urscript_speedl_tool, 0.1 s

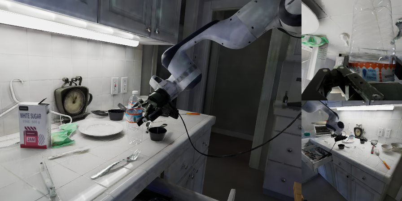R -54 227 744, -68 56 -47, 61 9 -78, 66. Camera 341, 1 19 98, 100 -7 0

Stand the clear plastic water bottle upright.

speedl(in_tool([0.013, 0.002, 0.007, 0.02, -0.15, 0.19]), a=5)
rq_move(177)
